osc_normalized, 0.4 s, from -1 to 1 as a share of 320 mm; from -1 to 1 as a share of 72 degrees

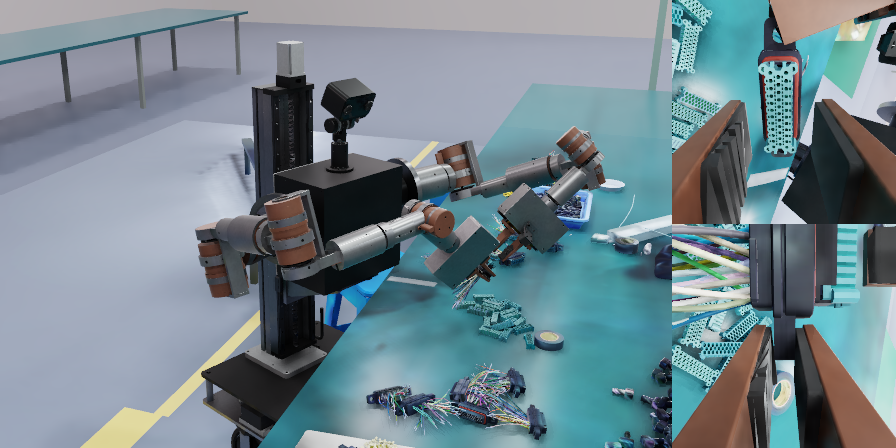R 524 7 144, 14 75 -65, 42 54 72, 8. L 513 74 177, -42 -57 -70, -42 -56 71, 26. Base. Camera 1442 -1400 861, -66 67 -34, 71 70 0

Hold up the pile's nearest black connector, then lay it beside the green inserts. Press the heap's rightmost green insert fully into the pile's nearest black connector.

[0.000, 0.000, 0.000, 0.000, 0.000, 0.000, 1.00, 0.000, 0.000, 0.000, 0.000, 0.000, 0.000, 1.00, 0.000, 0.000, 0.000]
